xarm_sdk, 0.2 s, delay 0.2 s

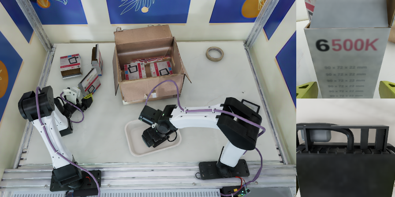R 167 -46 24, 13 10 -99, 50 -87 -3, 93. L 414 293 39, 82 -55 -14, -56 -83 0, 57. Camera -175 18 942, 51 -3 -86, -7 -100 -1
right.set_servo_cartesian([166.9, -45.7, 24.3, -178.4, -9.2, 29.6])
right.set_gripper_position(850)
left.set_servo_cartesian([413.7, 293.1, 38.8, 178.7, -82.0, -32.6])
left.set_gripper_position(520)

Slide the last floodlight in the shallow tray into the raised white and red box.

right.set_servo_cartesian([167.1, -50.6, 22.1, -179.9, -8.3, 29.9])
left.set_gripper_position(513)
